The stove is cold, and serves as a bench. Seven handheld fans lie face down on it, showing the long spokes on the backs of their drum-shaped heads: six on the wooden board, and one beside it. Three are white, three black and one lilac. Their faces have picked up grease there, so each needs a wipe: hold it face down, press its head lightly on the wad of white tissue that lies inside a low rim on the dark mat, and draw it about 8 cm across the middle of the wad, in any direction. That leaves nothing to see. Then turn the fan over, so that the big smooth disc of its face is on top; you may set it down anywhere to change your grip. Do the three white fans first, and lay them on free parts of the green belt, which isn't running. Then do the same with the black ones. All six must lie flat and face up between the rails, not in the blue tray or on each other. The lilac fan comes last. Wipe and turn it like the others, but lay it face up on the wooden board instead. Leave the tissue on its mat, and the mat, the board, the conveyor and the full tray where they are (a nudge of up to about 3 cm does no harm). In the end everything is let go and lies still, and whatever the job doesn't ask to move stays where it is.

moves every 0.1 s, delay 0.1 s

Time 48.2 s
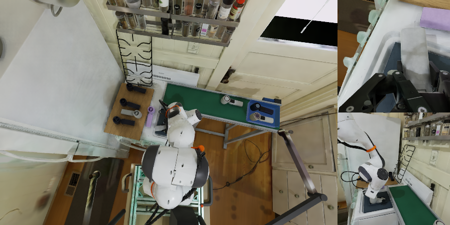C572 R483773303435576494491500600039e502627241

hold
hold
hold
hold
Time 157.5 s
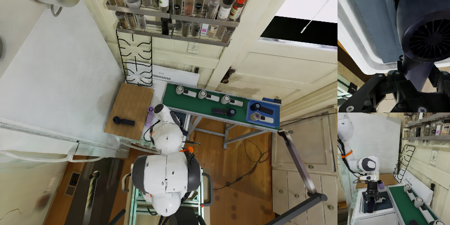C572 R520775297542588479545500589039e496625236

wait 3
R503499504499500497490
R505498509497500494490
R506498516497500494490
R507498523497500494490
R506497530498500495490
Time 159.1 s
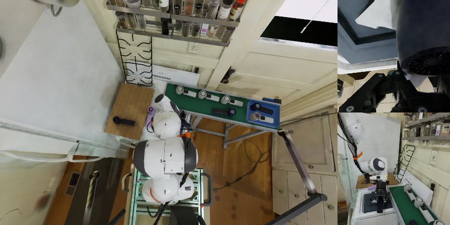C572 R526775312549584475547500588039e494630249

R496499520498498497490
R493486511500498502490
R491473503502498506490
R490453501506498514490
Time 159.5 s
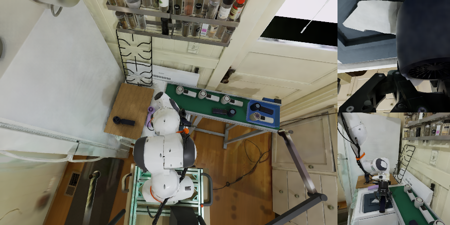C572 R527775315550582474546500589039e494631251

R490435499509498520490
R493428500512498525490
R495428500514497526490
R496442503514495527490
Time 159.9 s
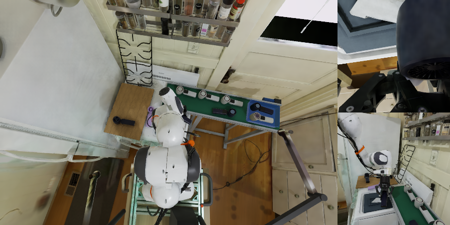C572 R527759318533592481547501588039e497626238

R496456507514494526490
R496471513513493526490
R498481518513493526490
R499487523512492526490
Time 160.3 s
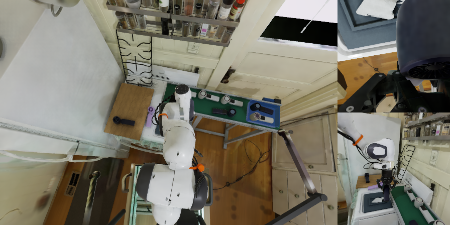C572 R528750321512599493544501590039e500623227

R501489527512492525490
R502489533512492525490
R503490537511491525490
R504491539510491525490
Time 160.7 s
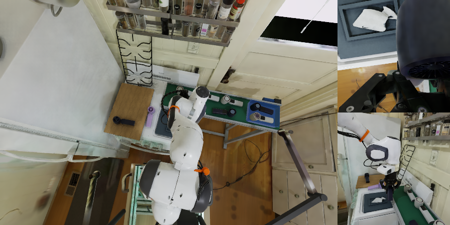C572 R531748328484599506538500592039e503624229

R503491539509491526490
R502491540509491527490
R502490541509491527490
R501492541509491527490
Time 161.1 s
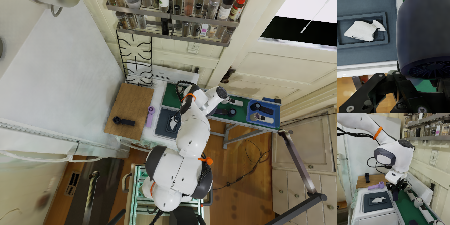C572 R535748335463592512534501594039e506627238

R501494541509491528490
R498501536509492526490
R496507532508493524490
R493509527507494521490
